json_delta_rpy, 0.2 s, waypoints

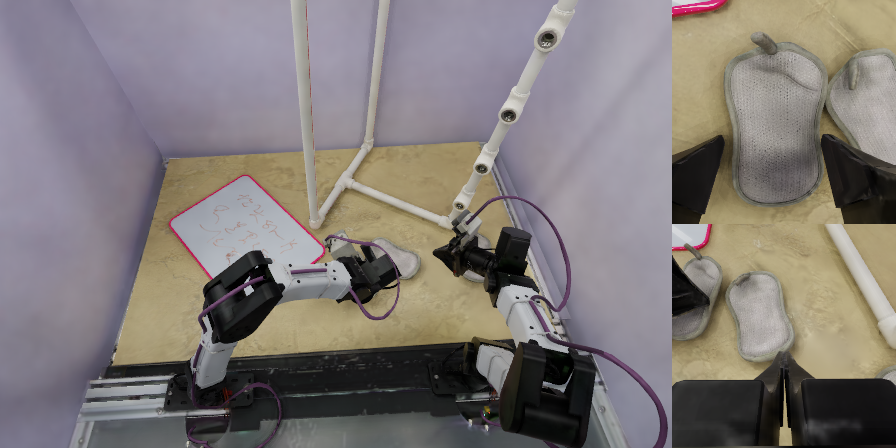R 277 -258 120, 70 62 -36, 66 -75 -2, 0. L 263 -50 31, 70 8 -71, 38 -89 26, 89. Camera -158 10 915, 56 -2 -83, -5 -100 -2

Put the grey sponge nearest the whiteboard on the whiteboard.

{"right": {"position": {"x": -0.4, "y": 0.6, "z": 0.0}, "rotation": {"roll": 0.1, "pitch": 0.0, "yaw": 0.4}}, "left": {"position": {"x": 3.5, "y": -2.0, "z": -0.3}, "rotation": {"roll": 5.4, "pitch": 2.4, "yaw": 1.1}}}
